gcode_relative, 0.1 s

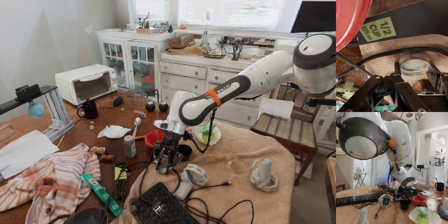R 689 94 22, 0 55 -83, -100 0 1, 45. Camera 386 533 625, 45 -73 -51, -85 -52 -1

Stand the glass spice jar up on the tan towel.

G91 G1 X-0.1 Y-0.1 Z3.6 A0.0 B0.0 C0.0 S4.1
